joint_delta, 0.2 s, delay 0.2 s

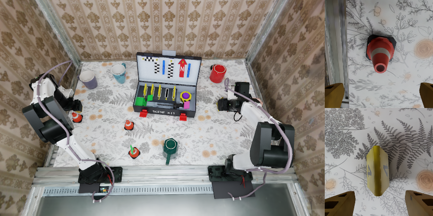R joints -9 81 45 -22 -4 -7, 337 -332 78, 52 0 -86, 2 -100 1, 51. L joints 28 107 85 -68 0 23, 296 482 95, 0 0 -100, 14 -99 0, 77. Camera -159 8 901, 51 0 -86, -1 -100 -1

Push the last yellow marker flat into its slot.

R503550498556493490499 L500501501497498500501
